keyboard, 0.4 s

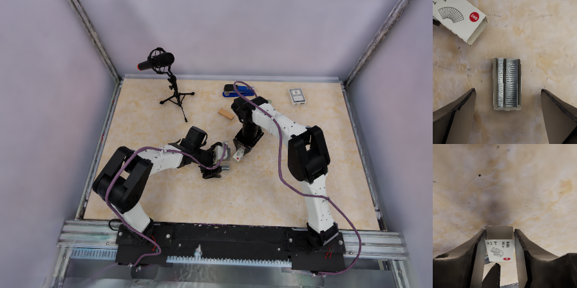R 97 877 426, 2 100 -3, 79 -4 -62, 31. L 1 888 356, 78 62 -1, 0 0 -100, 70. Camera 913, -1 89 46, 100 1 0

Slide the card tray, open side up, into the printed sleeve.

R> a2 s3 e8 x4 L> x1
